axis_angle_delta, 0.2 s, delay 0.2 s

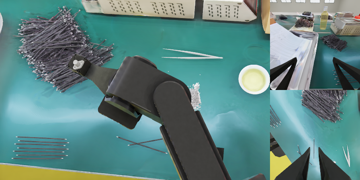R 515 -59 53, 9 18 -98, 92 -39 1, 23. L 438 228 94, 93 -1 -38, -1 -100 0, 99. Camera 346 -166 813, 24 12 -96, 10 -99 -10

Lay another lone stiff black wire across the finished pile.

right position: -1.3 -2.5 -2.5; rotation: 0.81 0.52 -0.25 0.7; gripper: 2.4
left position: 0.0 -0.2 0.0
